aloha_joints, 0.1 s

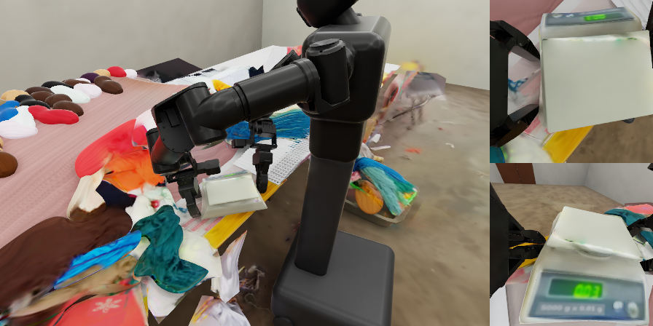R joints 122 -151 -79 -100 -104 36 -10, 197 93 24, -26 62 -74, 61 -49 -63, 0. L joints 100 132 59 -76 -11 -30 -46, 369 264 -1, -18 -15 -97, -52 85 -4, 94. Camera -113 920 736, 35 -75 -56, -91 -42 0
[1.746, 2.295, 1.036, -1.327, -0.187, -0.517, -0.802, 1.00, 2.129, -2.641, -1.373, -1.747, -1.819, 0.633, -0.170, 0.00]

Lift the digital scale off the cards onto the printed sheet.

[1.746, 2.298, 1.037, -1.321, -0.179, -0.531, -0.798, 1.00, 2.128, -2.640, -1.377, -1.751, -1.820, 0.627, -0.178, 0.00]
